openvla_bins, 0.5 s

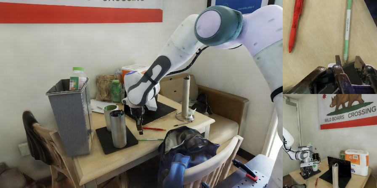R -1 210 919, 14 92 35, -1 36 -93, 30. Camera 586, -3 -93 -36

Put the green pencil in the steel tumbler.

129 136 131 129 128 128 86
